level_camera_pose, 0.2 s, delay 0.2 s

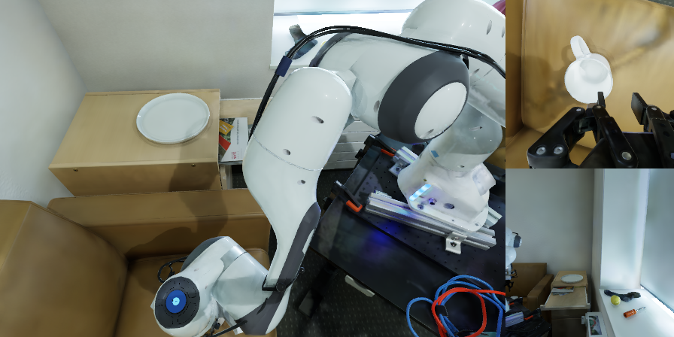R -111 784 110, 0 100 7, 29 6 -96, 40. Camera 761, 0 80 60, 100 0 0
R472696278500600507529506404040

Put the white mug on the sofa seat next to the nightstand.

done
